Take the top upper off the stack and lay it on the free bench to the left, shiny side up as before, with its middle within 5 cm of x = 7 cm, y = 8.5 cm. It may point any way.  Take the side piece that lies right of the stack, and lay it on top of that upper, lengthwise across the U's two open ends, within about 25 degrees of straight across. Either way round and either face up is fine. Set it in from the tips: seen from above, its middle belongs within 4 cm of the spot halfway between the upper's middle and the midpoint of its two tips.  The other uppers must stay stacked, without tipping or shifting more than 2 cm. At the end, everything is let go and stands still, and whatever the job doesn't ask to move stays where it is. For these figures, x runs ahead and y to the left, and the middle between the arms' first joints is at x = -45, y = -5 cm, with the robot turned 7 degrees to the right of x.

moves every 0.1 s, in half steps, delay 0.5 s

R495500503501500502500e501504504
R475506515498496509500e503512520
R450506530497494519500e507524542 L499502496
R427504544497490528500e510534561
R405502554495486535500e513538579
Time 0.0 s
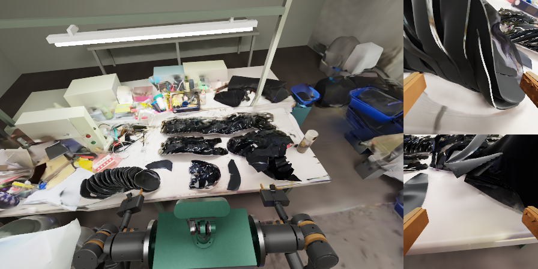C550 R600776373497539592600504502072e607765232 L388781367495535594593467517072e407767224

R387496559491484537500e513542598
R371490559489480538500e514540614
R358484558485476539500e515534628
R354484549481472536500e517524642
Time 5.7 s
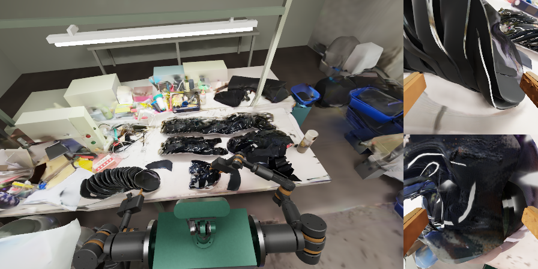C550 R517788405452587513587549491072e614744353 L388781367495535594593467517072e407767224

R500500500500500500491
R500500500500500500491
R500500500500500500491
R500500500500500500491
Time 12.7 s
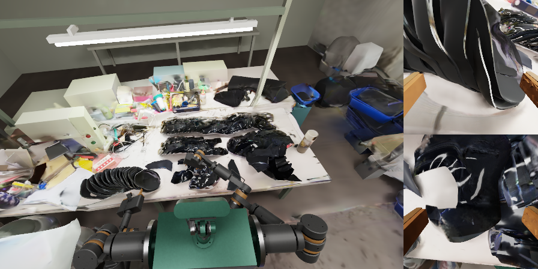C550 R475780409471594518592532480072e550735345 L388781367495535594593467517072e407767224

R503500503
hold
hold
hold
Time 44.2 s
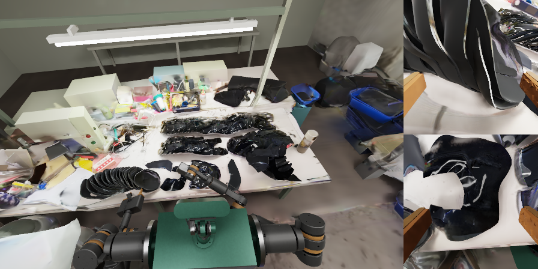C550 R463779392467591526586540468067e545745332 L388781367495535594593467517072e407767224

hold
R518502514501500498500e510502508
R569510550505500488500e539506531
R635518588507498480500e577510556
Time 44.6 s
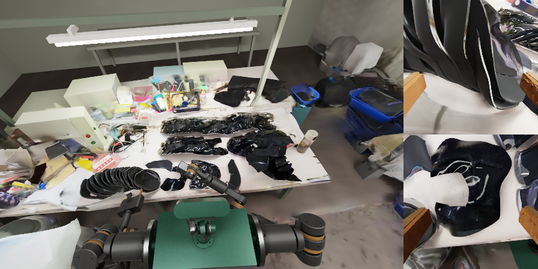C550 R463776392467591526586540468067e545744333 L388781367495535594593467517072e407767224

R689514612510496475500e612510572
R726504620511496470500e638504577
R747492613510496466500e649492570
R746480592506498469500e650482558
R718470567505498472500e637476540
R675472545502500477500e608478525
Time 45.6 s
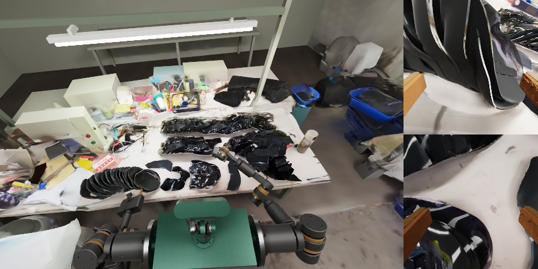C550 R534777426497594533596511476067e586744354 L388781367495535594593467517072e407767224

hold
hold
R499542504e501516489
R498622507e503546466
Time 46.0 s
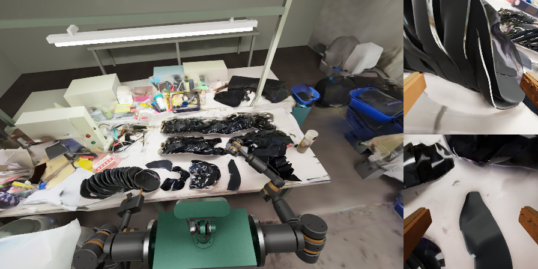C550 R553774431505594534597504476067e599741357 L388781367495535594593467517072e407767224

R502636499e502550462
R507568494e503524481
R501514498
hold
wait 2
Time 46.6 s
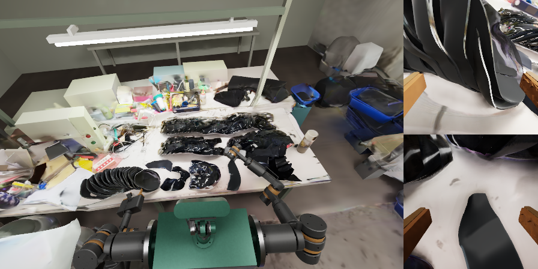C550 R552789432504594535597504477067e599745354 L388781367495535594593467517072e407767224

R501508504e500500500
R500524508e497504497
R502526508e495504497
R501512502e498502499
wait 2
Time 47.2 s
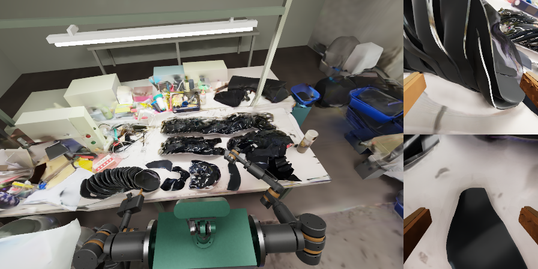C550 R552794431505594534597504477067e600748352 L388781367495535594593467517072e407767224

hold
hold
R500510506500500500495
R499516511500500500495
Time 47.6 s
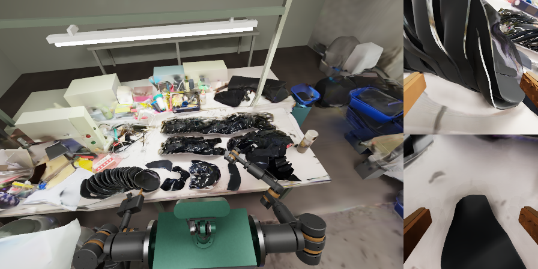C550 R553798433505594534597504476067e599749352 L388781367495535594593467517072e407767224

R500514506500500500493
R499510504500500500493
R499510504500500500493
R501510504500500500494
R502506501500500500493
R500500500500500500493
R500500500500500500493
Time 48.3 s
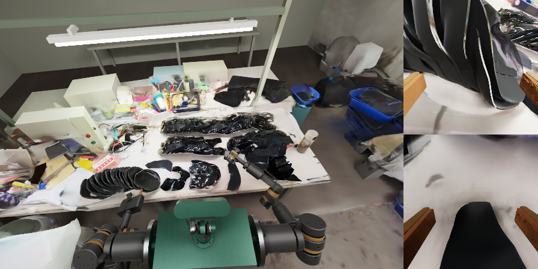C550 R553800434505594534597504476060e598749352 L388781367495535594593467517072e407767224

R500502500500500500493
R500500500500500500493
R500500500500500500493
R500500500500500500493
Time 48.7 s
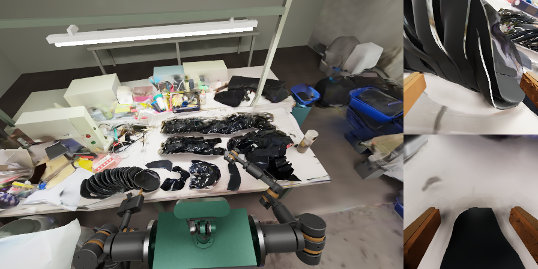C550 R553801435505594535597504476051e598749352 L388781367495535594593467517072e407767224

R500500500500500500493
R499500498500500500493
R500500500500500500493
R500500500500500500493
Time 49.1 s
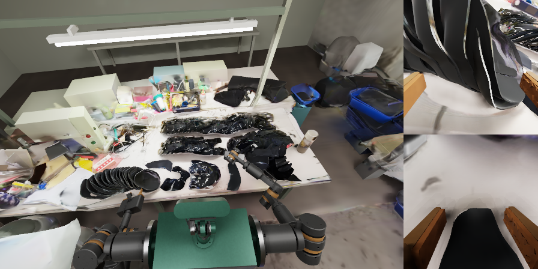C550 R553801435505594535597503477044e598749352 L388781367495535594593467517072e407767224

R499500498500500500493
R500500500500500500495
R500500500500500500495
R499498488500500500506
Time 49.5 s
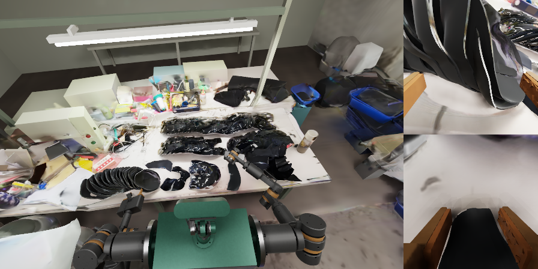C550 R553802435505594535597503477035e598749352 L388781367495535594593467517072e407767224

R500496477
R500496475
R499500473
R499502473
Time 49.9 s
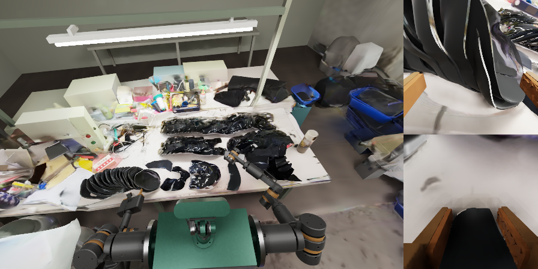C550 R553802435505594535597503477033e598749351 L388781367495535594593467517072e407767224

R500504477
R500502484
R500500492500500500520
R499500498500500500520
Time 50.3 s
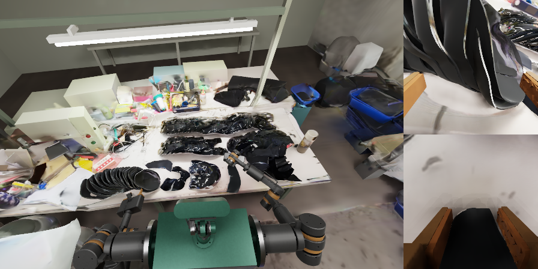C550 R552801431505594535597504477033e599751350 L388781367495535594593467517072e407767224

R500500500500500500512
hold
hold
hold
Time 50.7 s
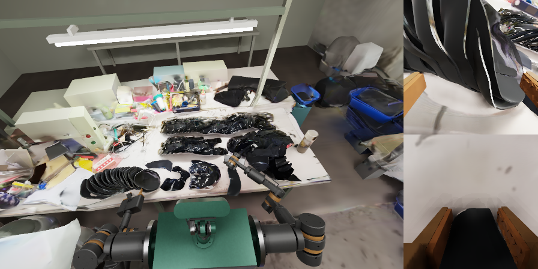C550 R552802426504594535597504477037e601753347 L388781367495535594593467517072e407767224

hold
R499488496
R500478492
R498474492
